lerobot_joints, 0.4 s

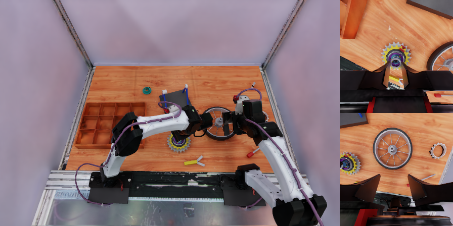R joints 11 49 46 -48 0 0, 216 -264 150, 61 12 -78, 19 -98 0, 87. L joints -66 118 98 -77 -29 -102, 200 -13 85, 39 30 -87, 57 -82 -3, 35. Camera -181 8 936, 51 3 -86, 2 -100 -2
{"right_j1.pos": 10.9, "right_j2.pos": 48.5, "right_j3.pos": 45.7, "right_j4.pos": -47.9, "right_j5.pos": 0.3, "right_j6.pos": -0.4, "right_grip.pos": 99, "left_j1.pos": -65.6, "left_j2.pos": 118.3, "left_j3.pos": 98.2, "left_j4.pos": -77.1, "left_j5.pos": -29.2, "left_j6.pos": -101.6, "left_grip.pos": 40}

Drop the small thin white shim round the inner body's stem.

{"right_j1.pos": 10.9, "right_j2.pos": 48.5, "right_j3.pos": 45.7, "right_j4.pos": -47.9, "right_j5.pos": 0.3, "right_j6.pos": -0.4, "right_grip.pos": 100, "left_j1.pos": -65.1, "left_j2.pos": 118.4, "left_j3.pos": 94.8, "left_j4.pos": -73.0, "left_j5.pos": -29.2, "left_j6.pos": -101.3, "left_grip.pos": 0}
